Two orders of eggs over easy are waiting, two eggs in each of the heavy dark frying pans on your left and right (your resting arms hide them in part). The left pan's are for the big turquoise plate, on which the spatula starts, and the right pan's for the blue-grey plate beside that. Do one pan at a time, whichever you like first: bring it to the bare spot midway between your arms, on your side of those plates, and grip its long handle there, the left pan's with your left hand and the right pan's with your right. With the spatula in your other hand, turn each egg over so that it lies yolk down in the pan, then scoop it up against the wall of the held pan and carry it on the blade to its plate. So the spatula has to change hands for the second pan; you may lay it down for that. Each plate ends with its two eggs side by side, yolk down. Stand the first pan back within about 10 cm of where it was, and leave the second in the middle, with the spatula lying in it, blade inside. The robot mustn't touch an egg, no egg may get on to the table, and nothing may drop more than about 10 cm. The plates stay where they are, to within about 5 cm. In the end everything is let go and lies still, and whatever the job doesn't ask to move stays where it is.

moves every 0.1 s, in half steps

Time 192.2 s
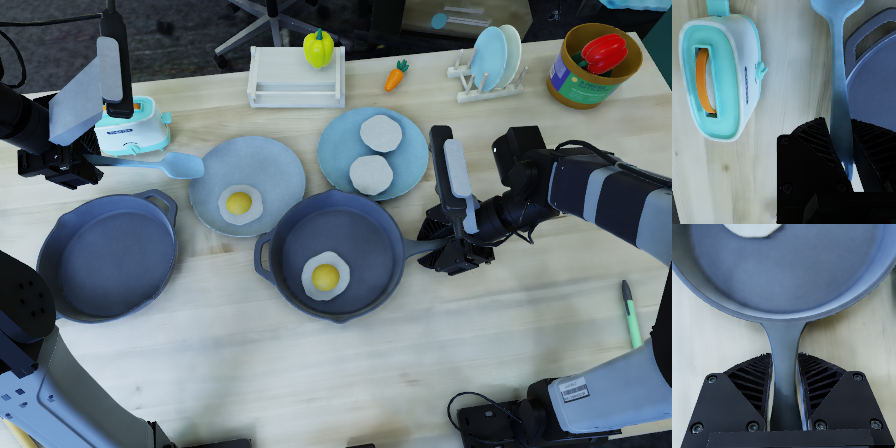C565 R529662310436577495499506600021 L410638340512597519513517402017

R500508500 L516506496480540498490
R500508500 L522516482480534496490
R500508500 L524522476478528496490
R500508500 L520528478482522496490
R500506498 L520532478482516496490
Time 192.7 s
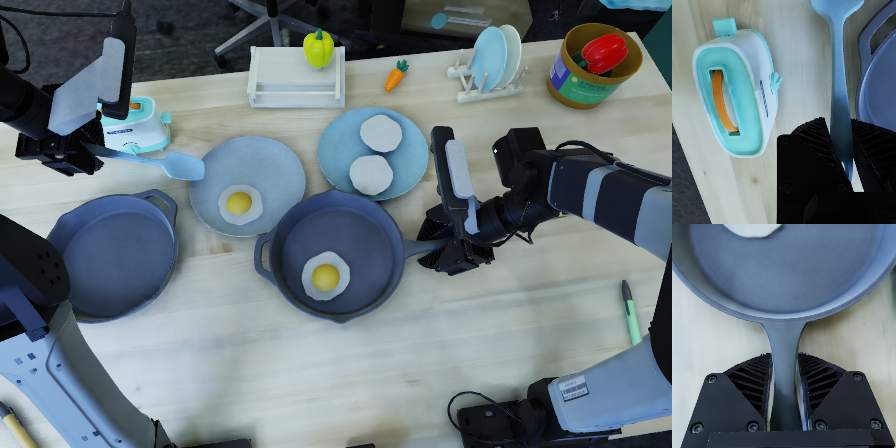C565 R529663311435576495499506600021 L409639344513598515498516401017

R500504498 L521534472484512497490
L521532472484510497490
L518532476486508497490
L513520485492508499490
L513520487492506499490
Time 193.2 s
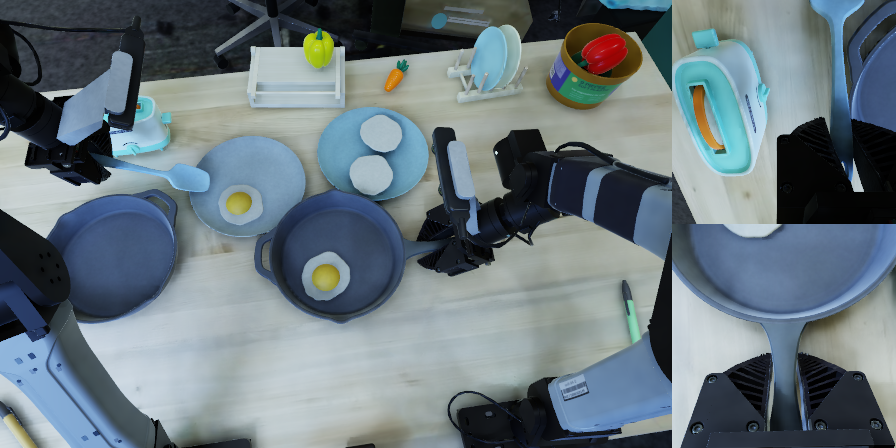C565 R529663310434575495499506600021 L410644341515598511497511401017

L513518487492506499490
L513510489494506499490
L513508487494506499490
L513506485492506499490
L515502485492506499490
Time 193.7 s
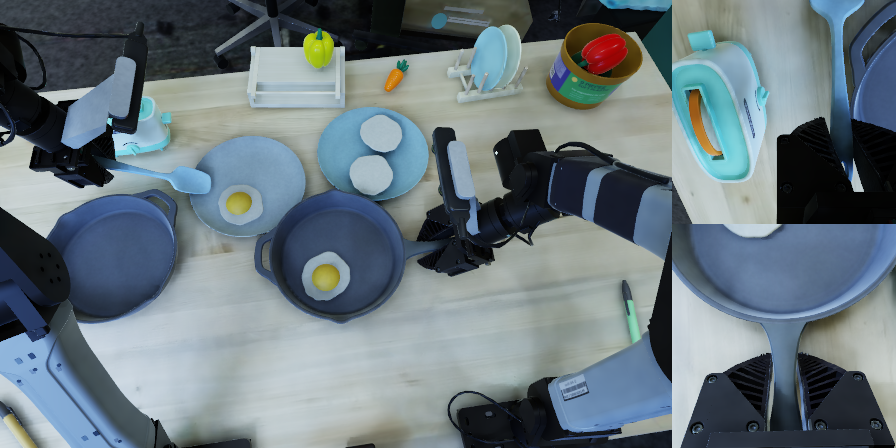C565 R529663310434575495499506600021 L410646342515598511497511401017

L513500485494506499490
L513500485494506499490
L511500485494506499490
L509500485494504499490
L505498484494502499490
